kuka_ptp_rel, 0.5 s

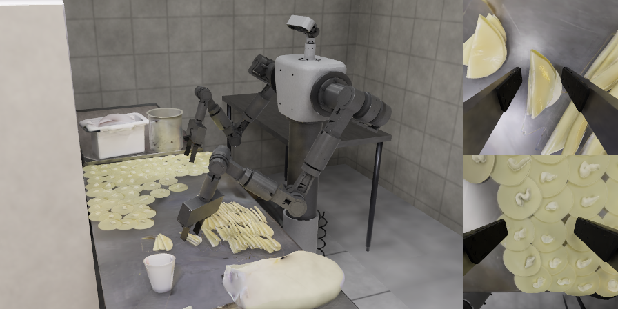R joints 121 -71 -81 -115 22 130 2, 406 -425 62, 29 1 -96, -1 -100 -1, 94. L joints -116 -95 109 -96 -19 101 33, 584 247 25, 23 -34 -91, -86 -51 -2, 56. Camera 942 1679 862, -32 -88 -34, -94 34 0

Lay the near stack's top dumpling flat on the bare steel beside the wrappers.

L: PTP_REL {A1 0.46, A2 0.03, A3 0.23, A4 0.11, A5 0.27, A6 -0.61, A7 0.03}
L: GRIP(54.9)
